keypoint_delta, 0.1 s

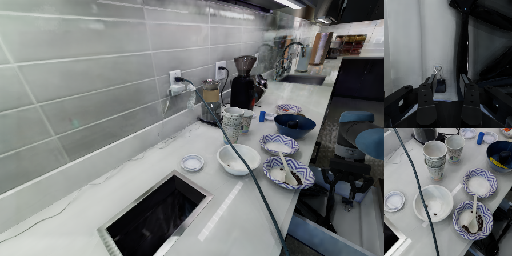R 527 518 390, 4 97 -22, -73 18 66, 38. Camera 426, -3 48 88, 100 6 0

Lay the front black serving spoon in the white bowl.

R501478496454507502449488513
